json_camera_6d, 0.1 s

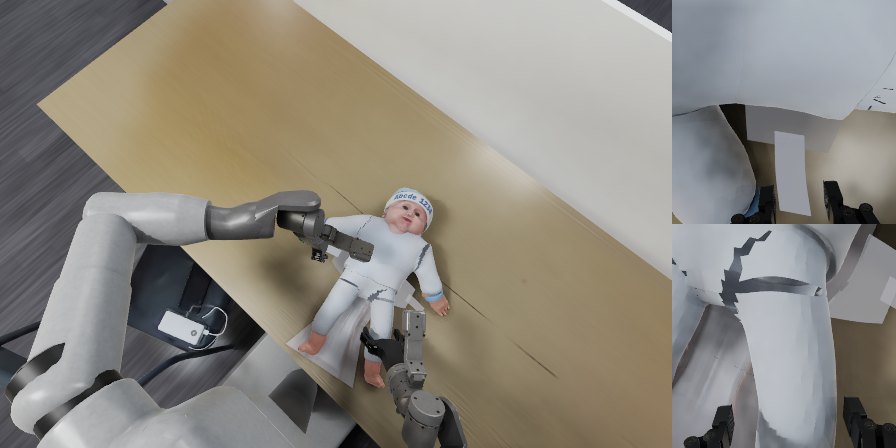R 109 261 826, -15 -29 94, 98 11 19, 72. L -24 64 890, 18 30 94, -31 92 -23, 33. Camera 937, 0 -28 -96
{"right": {"position": [0.109, 0.261, 0.826], "rotation": [0.162, -0.950, -0.267, 0.975, 0.113, 0.190], "gripper": 0.072}, "left": {"position": [-0.024, 0.064, 0.890], "rotation": [0.935, 0.249, -0.253, -0.309, 0.922, -0.234], "gripper": 0.033}}

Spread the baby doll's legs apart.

{"right": {"position": [0.113, 0.257, 0.812], "rotation": [0.161, -0.949, -0.269, 0.976, 0.113, 0.185], "gripper": 0.072}, "left": {"position": [-0.029, 0.061, 0.877], "rotation": [0.934, 0.249, -0.258, -0.310, 0.922, -0.233], "gripper": 0.033}}
